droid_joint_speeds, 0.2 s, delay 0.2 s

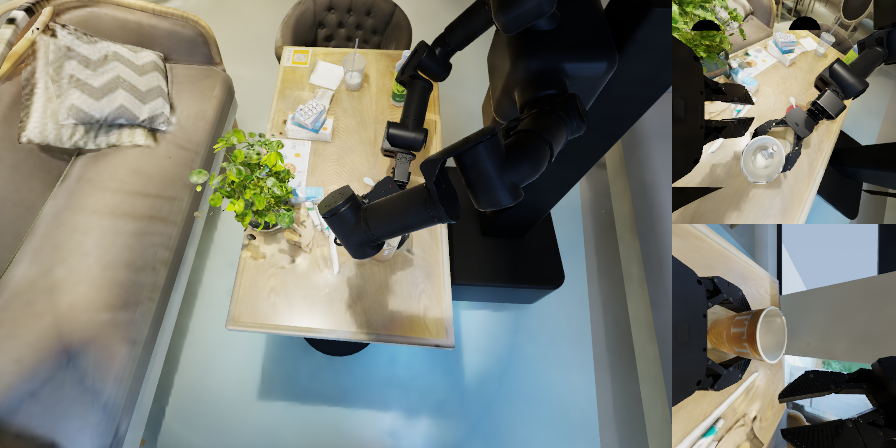R joints -38 -4 84 -79 -35 11 4, 307 344 54, 14 91 -38, 99 -16 0, 81. L joints 43 134 2 -83 14 -55 -18, 393 296 164, 3 -51 -86, -61 67 -42, 25. Camera 403 828 1114, 4 -46 -89, -100 -7 -1

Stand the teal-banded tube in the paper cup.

[0.00, 0.00, 0.00, 0.00, 0.00, 0.00, 0.00, 0.28, 0.12, -0.06, 0.43, -0.11, -0.85, 0.25, 0.31, 0.77]
